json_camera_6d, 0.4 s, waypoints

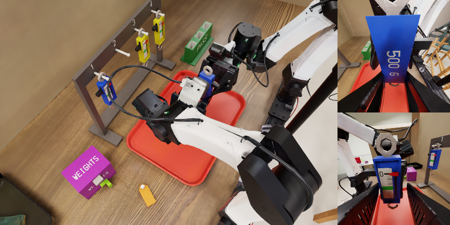R 103 -71 693, -64 64 -43, -77 -48 43, 56. L 99 -47 705, 61 -50 61, 78 50 -38, 36. Camera 794, 0 -51 -86
{"right": {"position": [0.103, -0.071, 0.693], "rotation": [-0.069, -0.601, -0.796, -0.765, -0.480, 0.429], "gripper": 0.056}, "left": {"position": [0.099, -0.047, 0.705], "rotation": [0.115, -0.710, -0.695, 0.781, 0.497, -0.378], "gripper": 0.036}}

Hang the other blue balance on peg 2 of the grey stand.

{"right": {"position": [0.105, -0.073, 0.686], "rotation": [-0.025, -0.588, -0.808, -0.766, -0.508, 0.393], "gripper": 0.057}, "left": {"position": [0.099, -0.047, 0.705], "rotation": [0.116, -0.709, -0.695, 0.781, 0.497, -0.377], "gripper": 0.025}}
